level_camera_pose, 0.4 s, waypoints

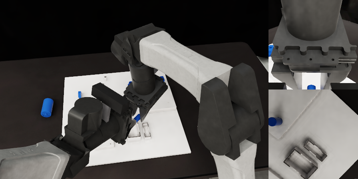R 13 585 474, 13 98 15, 77 0 -64, 29. L -6 587 451, 62 28 73, 77 -1 -64, 11. Camera 706, 0 71 70, 100 0 0
R503646368513598515577500436029 L498647363562528573577499436011

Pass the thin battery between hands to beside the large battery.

R509642377513597519578502437029 L490647357560528575578499438000
